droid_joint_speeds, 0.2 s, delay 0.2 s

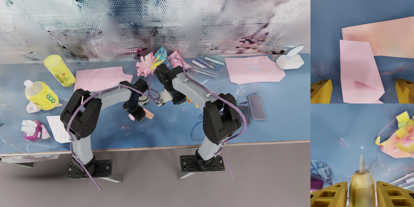R joints 29 98 77 -68 23 -77, 307 -181 119, 21 -34 -92, 95 28 12, 27. L joints -38 112 74 -51 0 7, 276 56 12, 0 0 -100, -71 -71 0, 66. Camera -115 -34 851, 47 -3 -88, -5 -100 0

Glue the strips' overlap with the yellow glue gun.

[0.00, 0.00, 0.00, 0.00, 0.00, 0.00, 1.00, 0.00, -0.01, -0.01, 0.01, -0.01, 0.00, 0.52]
